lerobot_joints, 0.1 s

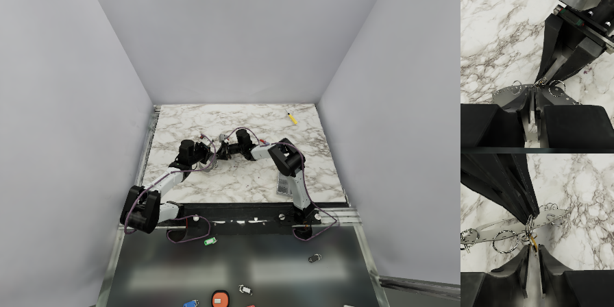R joints 38 127 71 35 -56 -16, 325 123 59, -10 98 -20, 99 9 -4, 9. L joints -19 70 30 14 21 9, 319 148 113, 69 -59 -42, -65 -76 1, 2. Camera -169 50 952, 50 -1 -87, -1 -100 0
{"right_j1.pos": 38.3, "right_j2.pos": 126.8, "right_j3.pos": 70.9, "right_j4.pos": 35.2, "right_j5.pos": -56.3, "right_j6.pos": -16.2, "right_grip.pos": 11, "left_j1.pos": -18.7, "left_j2.pos": 70.5, "left_j3.pos": 29.9, "left_j4.pos": 14.2, "left_j5.pos": 21.1, "left_j6.pos": 9.2, "left_grip.pos": 3}

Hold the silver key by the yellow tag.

{"right_j1.pos": 38.3, "right_j2.pos": 126.7, "right_j3.pos": 71.0, "right_j4.pos": 35.0, "right_j5.pos": -56.6, "right_j6.pos": -16.3, "right_grip.pos": 10, "left_j1.pos": -18.7, "left_j2.pos": 70.5, "left_j3.pos": 29.9, "left_j4.pos": 14.2, "left_j5.pos": 21.1, "left_j6.pos": 9.2, "left_grip.pos": 0}
